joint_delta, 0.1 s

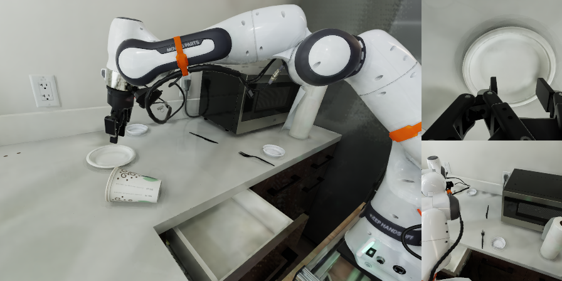R joints 33 51 11 -59 -9 119 -10, 638 516 91, 14 12 -98, -78 62 -4, 50. Camera -14 658 396, 70 -57 -42, -59 -80 11

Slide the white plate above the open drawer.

R498560512590514461472499
